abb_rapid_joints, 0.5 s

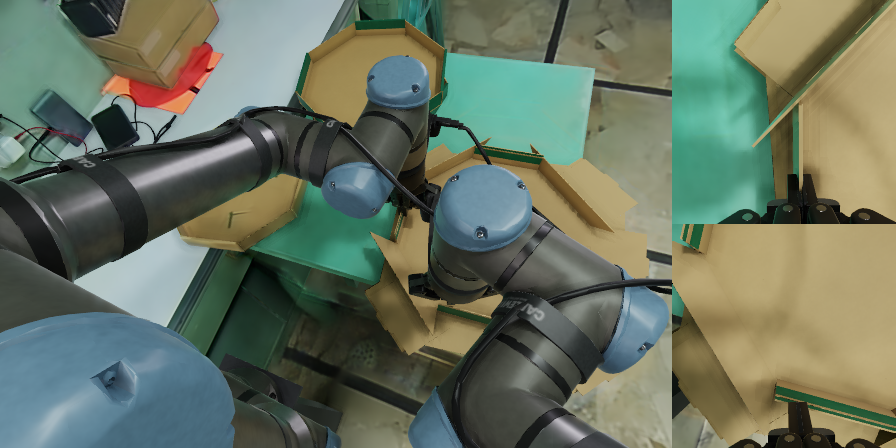R joints -22 -85 -126 -57 90 47, 284 25 122, 5 3 -100, 34 -94 -1, 0. L joints -93 -95 -123 -53 91 -7, 432 150 74, 0 0 -100, 6 -100 0, 3. Camera 91 13 751, 35 32 -88, 37 -91 -18
T_ROB_R: MoveAbsJ [-22.3,-85.4,-125.8,-56.5,89.6,47.5], vmax, fine, tool0;
T_ROB_R: g_MoveTo 0.0;
T_ROB_L: MoveAbsJ [-93.1,-95.2,-123.4,-52.9,90.6,-6.7], vmax, fine, tool0;
T_ROB_L: g_MoveTo 3.4;

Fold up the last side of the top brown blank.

T_ROB_R: MoveAbsJ [-14.4,-84.7,-128.8,-50.1,81.9,76.9], vmax, fine, tool0;
T_ROB_L: g_MoveTo 0.5;
